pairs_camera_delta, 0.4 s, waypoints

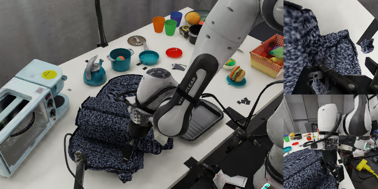R -45 211 1039, -28 80 54, -28 46 -84, 89. Camera 977, 0 -73 -68

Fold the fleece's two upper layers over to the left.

position x=+10 y=-52 z=-47 rotation rx=+0.5 ry=+0.3 rz=-1.2
